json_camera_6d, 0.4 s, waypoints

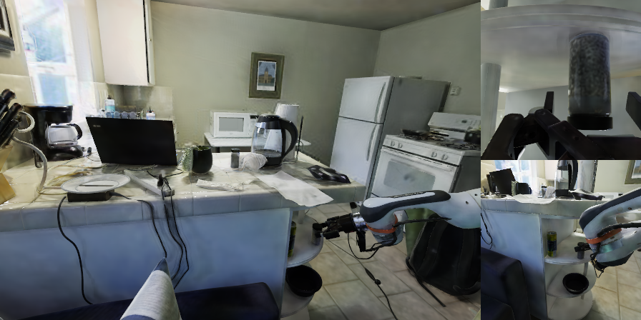R 348 320 1051, -79 37 49, -43 25 -87, 76. Camera 337, 5 -96 -28
{"arm": {"position": [0.348, 0.320, 1.051], "rotation": [0.447, 0.894, 0.034, -0.426, 0.246, -0.871], "gripper": 0.076}}

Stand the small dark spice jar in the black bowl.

{"arm": {"position": [0.345, 0.322, 1.055], "rotation": [0.437, 0.899, 0.015, -0.450, 0.233, -0.862], "gripper": 0.076}}
